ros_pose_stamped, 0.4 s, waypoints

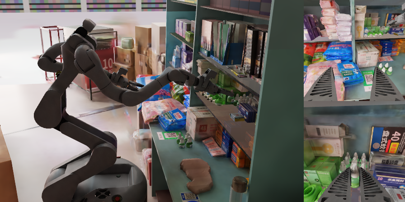R 838 -95 375, 91 15 -38, 16 -99 0, 25. L 339 261 303, 92 0 -39, -1 -100 -2, 119. Base. Camera 217 -1794 966, 8 94 -34, 100 -9 0
right_pose: {position: {x: 0.8384, y: -0.0955, z: 0.3750}, orientation: {x: -0.827, y: -0.066, z: -0.556, w: 0.045}}
right_gripper: {position: 0.0248}
left_pose: {position: {x: 0.3392, y: 0.2609, z: 0.3031}, orientation: {x: -0.833, y: 0.013, z: -0.553, w: 0.006}}
left_gripper: {position: 0.1186}
base: {forward: 0.0000, left: 0.0000, turn_left: 0.000}

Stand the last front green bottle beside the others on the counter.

right_pose: {position: {x: 0.6849, y: -0.0908, z: 0.3651}, orientation: {x: -0.825, y: -0.063, z: -0.559, w: 0.048}}
right_gripper: {position: 0.0177}
left_pose: {position: {x: 0.3390, y: 0.2608, z: 0.3031}, orientation: {x: -0.833, y: 0.013, z: -0.552, w: 0.006}}
base: {forward: -0.0001, left: 0.0000, turn_left: 0.000}
